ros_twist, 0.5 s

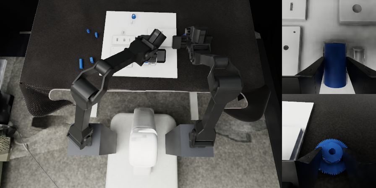R 512 -239 24, 81 2 -59, 2 -100 0, 30. L 392 -15 38, 45 -1 -89, -2 -100 0, 30. Camera -46 -7 838, 29 1 -96, 1 -100 0

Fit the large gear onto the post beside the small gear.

right_twist: {linear: {x: 0.000, y: 0.000, z: 0.000}, angular: {x: 0.00, y: 0.00, z: 0.00}}
right_gripper: {position: 0.024}
left_twist: {linear: {x: 0.000, y: -0.001, z: 0.000}, angular: {x: 0.00, y: 0.00, z: 0.01}}
left_gripper: {position: 0.043}
